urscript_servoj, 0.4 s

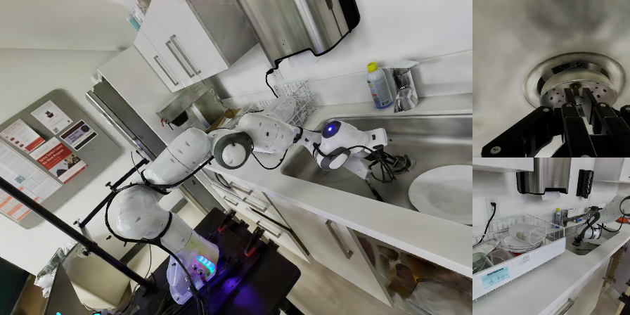R joints -17 80 -4 -66 21 176 -15, 756 -296 -124, 46 -17 -87, 39 92 2, 15. Camera 82 -744 615, 31 85 -43, 66 -51 -55
servoj([-0.2930, 1.3963, -0.0625, -1.1558, 0.3618, 3.0706, -0.2608])
rq_move(212)

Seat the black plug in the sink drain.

servoj([-0.2878, 1.5161, -0.0779, -1.0085, 0.3514, 3.0800, -0.2574])
rq_move(255)
